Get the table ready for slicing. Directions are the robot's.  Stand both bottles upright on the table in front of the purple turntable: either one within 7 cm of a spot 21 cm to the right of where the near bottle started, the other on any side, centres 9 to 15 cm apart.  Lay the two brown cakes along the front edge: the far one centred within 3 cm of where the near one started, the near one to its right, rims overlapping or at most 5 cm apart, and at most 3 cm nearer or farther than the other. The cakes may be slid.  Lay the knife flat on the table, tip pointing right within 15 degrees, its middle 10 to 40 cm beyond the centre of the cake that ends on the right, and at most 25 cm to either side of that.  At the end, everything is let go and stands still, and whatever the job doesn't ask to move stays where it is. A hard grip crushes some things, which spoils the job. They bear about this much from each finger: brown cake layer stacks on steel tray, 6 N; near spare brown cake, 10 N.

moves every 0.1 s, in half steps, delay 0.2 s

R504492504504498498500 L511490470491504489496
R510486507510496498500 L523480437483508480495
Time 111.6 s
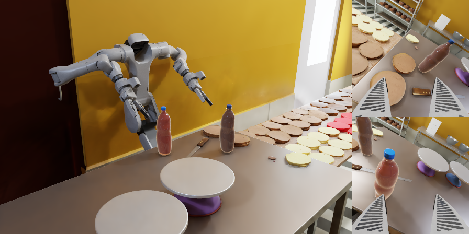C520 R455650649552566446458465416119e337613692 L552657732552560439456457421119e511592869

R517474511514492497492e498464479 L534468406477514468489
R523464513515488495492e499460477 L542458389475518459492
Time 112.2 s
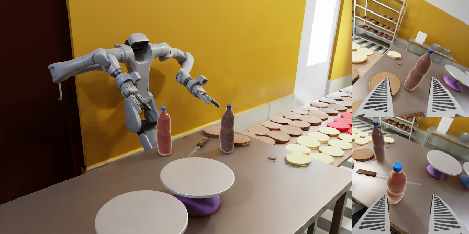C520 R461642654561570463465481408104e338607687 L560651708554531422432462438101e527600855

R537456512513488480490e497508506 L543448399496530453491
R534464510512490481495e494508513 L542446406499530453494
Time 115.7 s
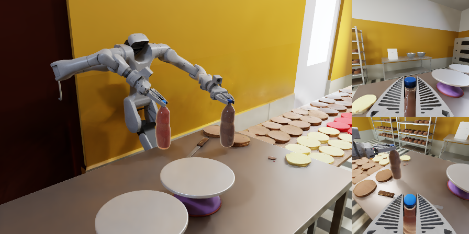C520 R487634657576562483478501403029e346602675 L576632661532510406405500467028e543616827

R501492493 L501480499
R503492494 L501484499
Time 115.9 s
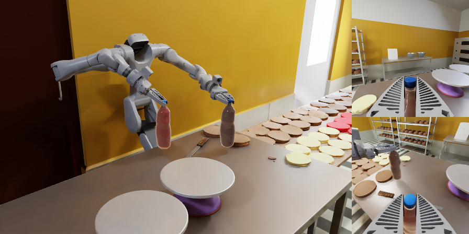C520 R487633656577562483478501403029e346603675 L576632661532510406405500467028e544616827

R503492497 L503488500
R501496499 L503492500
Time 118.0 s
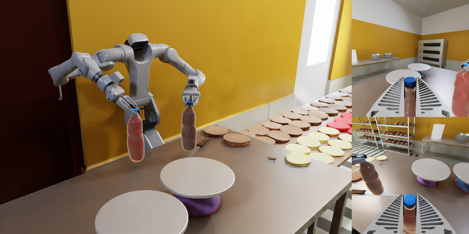C520 R453634617573561469461500408029e337612691 L516630644489508401401498511028e544625813

R497538503e489496517 L375496465500526497490
R499526504e489492512 L372496465499528499490
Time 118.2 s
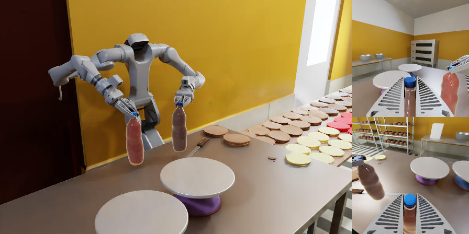C520 R452638615573561468460501408029e337613693 L503630641479508403402499521028e544628807

R497518503501500501540 L384496467500524500490e484526429
R497512500500500503540 L397500468500522500490
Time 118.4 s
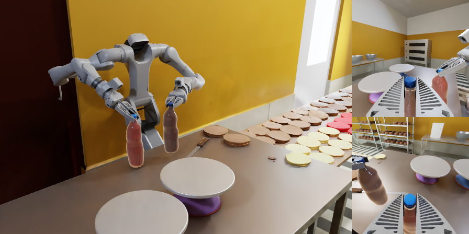C520 R452640616573560469460501408029e336614695 L490630638470508405405499530028e544630801

R483498506500500503537 L423514478500516500490
R468492514503500503511 L448524485500512500490
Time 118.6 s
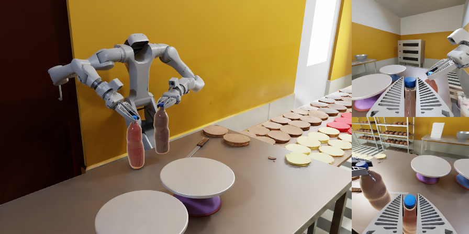C520 R452641616574560469460501408046e335613695 L480630635463508408407499537028e542632794

R450486525 L474534493
R438478530 L490542496
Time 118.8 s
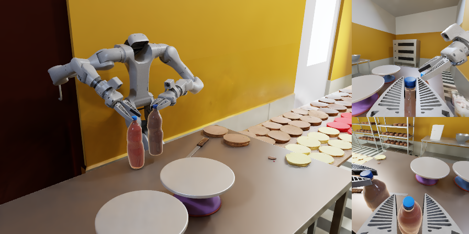C520 R451638616574559468460500408068e335613696 L473631633458508410409499542028e541633790

R446486527504502504500 L494538500
R457496520504502504500 L493532502
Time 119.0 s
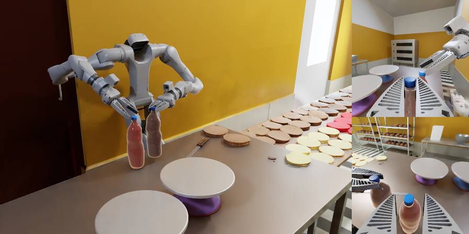C520 R447634618574559468461500408069e333613698 L471634632457508410410500544028e540634789

R475506515e484480518 L493520502501500501540
R486516509e486478512 L493514502501500501540
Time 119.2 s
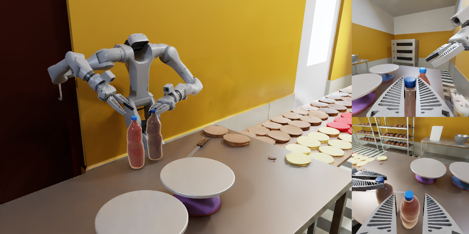C520 R442631620574559468460500408069e332612701 L471637632457508410410500543028e540635789

R495520509504500504500 L493510502501500499537
R495514506 L494520503504500498511
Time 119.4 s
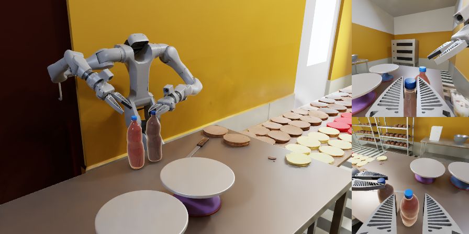C520 R441630620574559468460500408069e331611702 L471637632457507410410499543046e539635789

R496512504 L494520503
R495512506 L496522502
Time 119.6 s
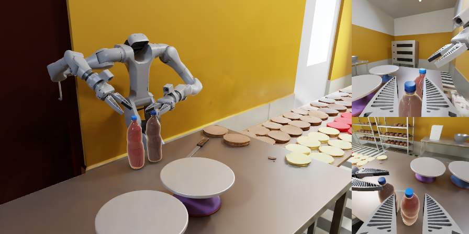C520 R440631620574560468460500408069e330610703 L471636632457506410410500543067e539635789

R496510504 L496518502
R497508503 L497512500
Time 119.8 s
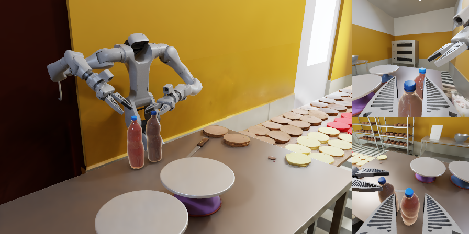C520 R440631621573560468460500408069e330610702 L471637632457507410410500543068e539636789

R499504501 L500508500
L500504500
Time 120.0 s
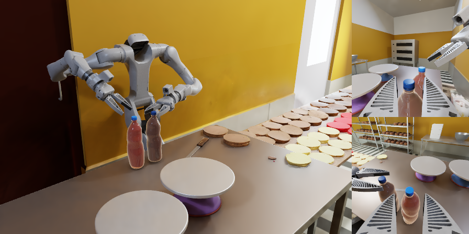C520 R440632621573561469460501408069e330609703 L470638632457507410410499543068e539636789

hold
hold
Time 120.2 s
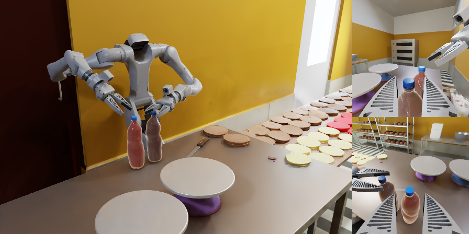C520 R440632621573561469460501408069e330609703 L470639632457508410410499543068e539636790

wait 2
L512498525
L525496553
L552504583507500495500
L567518602515502492500
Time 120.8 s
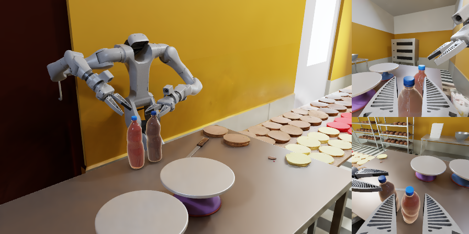C520 R440632621573561469460501408069e330609703 L472639635457508410410500543068e540635793

L585550594529502486500
L591576578542502481500
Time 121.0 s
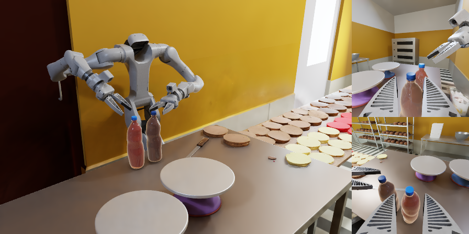C520 R440632621573561469460501408069e330609703 L478639643457511410410500543068e543630801

L601578565547500475500
L605570560546500474500
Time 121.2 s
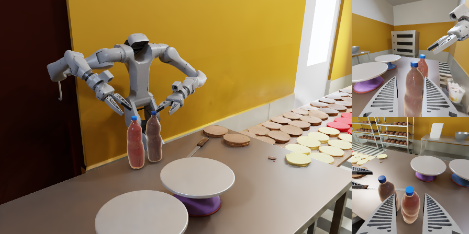C520 R440632621573561469460501408069e330609703 L486645652458524413410499543068e547622809

L605566557544502475500
L607566554543502477500
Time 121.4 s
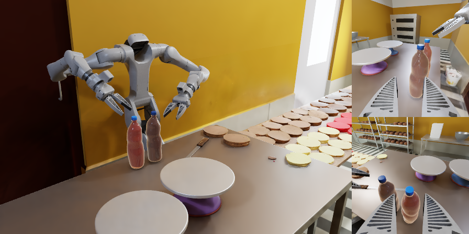C520 R440632621573561469460501408069e330609703 L496654659460542418410499543068e551614811

L607566552543500477500e522456464
L610564549541500475500e521458454
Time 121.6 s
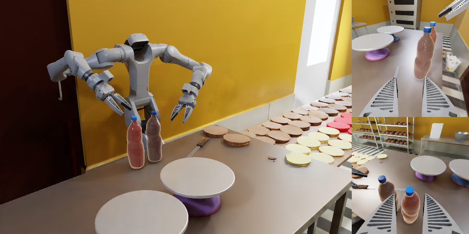C520 R440632621573561469460501408069e330609703 L506662665463557427410499544068e554607809

L604564546540500480500
L607558543539500478500
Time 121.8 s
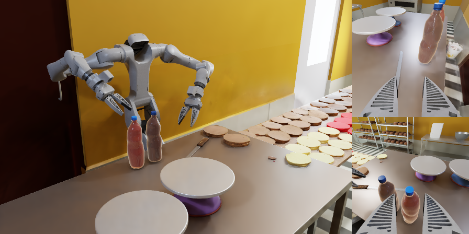C520 R440632621573561469460501408069e330609703 L517671671469571437410499544068e556603806

L589562533530500482500
L570566521523500486500
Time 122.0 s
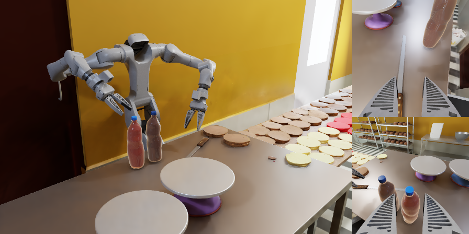C520 R440632621573561469460501408069e330609703 L527679677474582449410499544068e558599800

L537564510512500492500
L515552498e501500484
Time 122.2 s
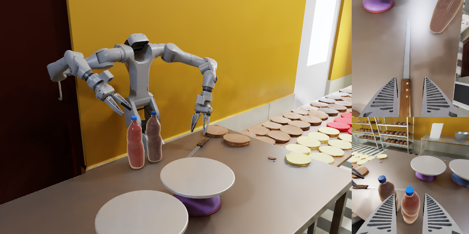C520 R440632621573561469460501408069e330609703 L535687681479589459410500544068e559597795

L501530496e500498494
L503502494
